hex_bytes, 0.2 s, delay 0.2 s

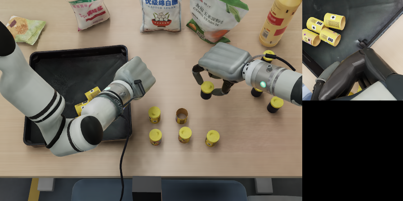R 115 759 358, -32 90 -29, -76 -6 65, 29, tips -19 95 120, -35 120 144, -32 75 86, -48 77 74, -62 75 62. L -82 792 356, -28 96 -1, 68 20 70, 44, tips 4 90 125, 20 129 145, 21 76 82, 37 80 72, 54 79 61. Camera 867, -3 92 39, 100 3 0

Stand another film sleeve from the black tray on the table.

84F81782684581577FC9F8008008008008008008008008008008008008008008008AB7CC83587A78E64087E800800800800800800800800800800800800800800800
